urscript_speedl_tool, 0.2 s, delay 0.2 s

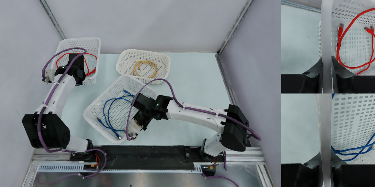R -17 732 286, -44 90 1, -73 -37 58, 9. L -391 655 478, -71 62 33, -4 -50 86, 13. Camera 854, -2 86 51, 100 2 0

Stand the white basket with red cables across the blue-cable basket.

speedl(in_tool([-0.007, -0.016, 0.016, 0.03, -0.01, 0.02]), a=5) # right
rq_move(255) # right
speedl(in_tool([-0.006, -0.005, 0.006, 0.03, 0.00, 0.04]), a=5) # left
rq_move(255) # left
